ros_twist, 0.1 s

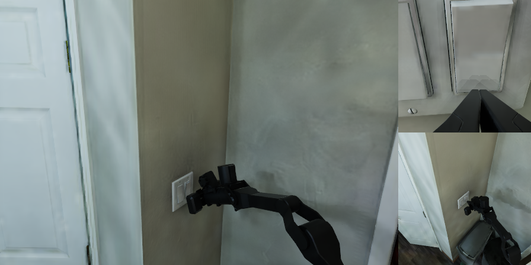R 683 -6 166, 90 29 -34, 30 -95 -3, 0. Camera -43 465 642, 80 -55 -26, -56 -83 2

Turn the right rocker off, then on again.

twist: {linear: {x: 0.010, y: 0.002, z: 0.088}, angular: {x: 0.00, y: 0.00, z: 0.00}}
gripper: {position: 0.000}
